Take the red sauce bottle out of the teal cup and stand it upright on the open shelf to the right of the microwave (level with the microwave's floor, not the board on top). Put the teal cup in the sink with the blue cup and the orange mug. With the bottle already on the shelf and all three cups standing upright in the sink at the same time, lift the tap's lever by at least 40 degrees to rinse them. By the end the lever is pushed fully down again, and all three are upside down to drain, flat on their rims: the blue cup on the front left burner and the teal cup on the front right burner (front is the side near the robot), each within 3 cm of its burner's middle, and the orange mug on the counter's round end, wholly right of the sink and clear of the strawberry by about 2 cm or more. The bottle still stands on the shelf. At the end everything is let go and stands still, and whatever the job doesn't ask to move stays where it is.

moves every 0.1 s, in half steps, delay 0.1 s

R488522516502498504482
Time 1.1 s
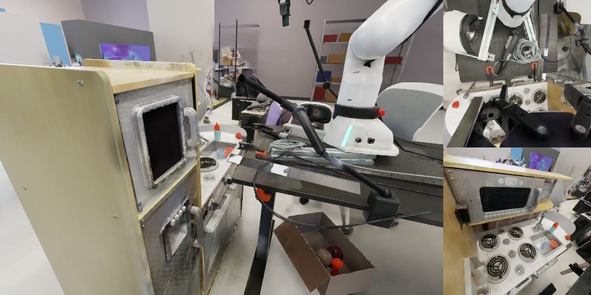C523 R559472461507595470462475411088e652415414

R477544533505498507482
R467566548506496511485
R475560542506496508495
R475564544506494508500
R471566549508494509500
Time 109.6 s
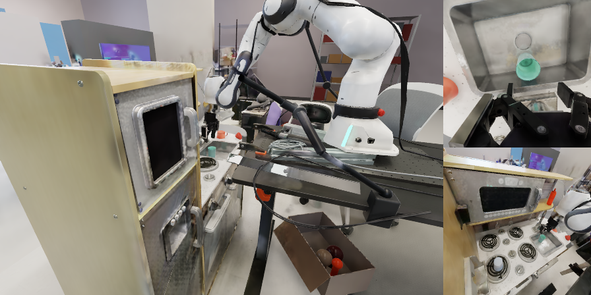C523 R485608518492600505452501413072e564462482

R515530497
R511522502
R505510504
R500502506
R497496503
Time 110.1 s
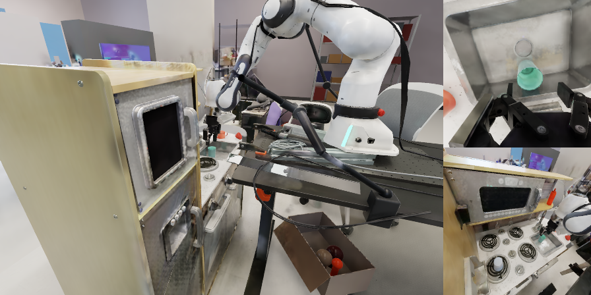C523 R488612518494600503450499413072e564465483

R497496500
R500496497
R501496498
R503496500
R503496500
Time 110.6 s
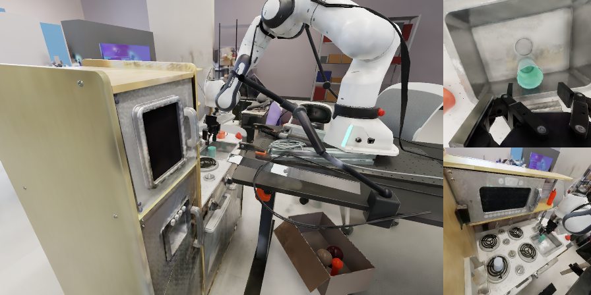C523 R487612518494600503450500413072e563465483

R503496500
R503496500
R501496498
R503520503
R502544507
R500560506
R495574503
R490568502
R485556503
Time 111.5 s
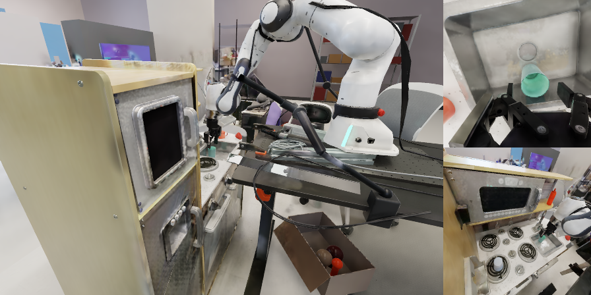C523 R489618518496600503450501413072e563468483

R482538506
R482526506
R485518505500500506460
R486516504500500506460
R489516504500500506460
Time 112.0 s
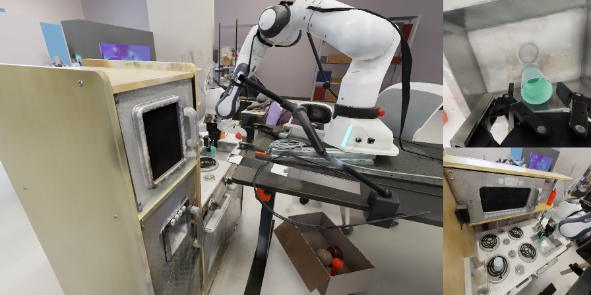C523 R489622519496600503450501413064e561473483

R490516502500500506460
R492516501502500504460
R493516499500500503460
R496516499500500503460
R497516497
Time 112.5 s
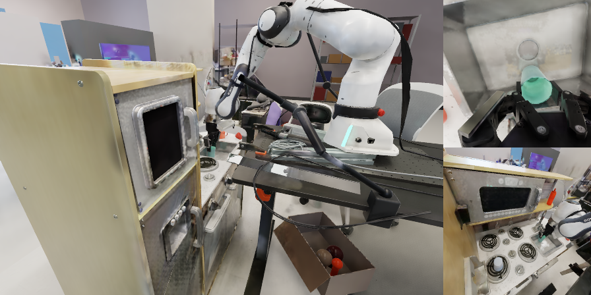C523 R487622519495600504450501414049e561473483

R498514496
R500514497
R500514497
R500498497
R500482497
R501442496493506502490
R501404496488512505490
R504380490479520506490
R516366482473524503490
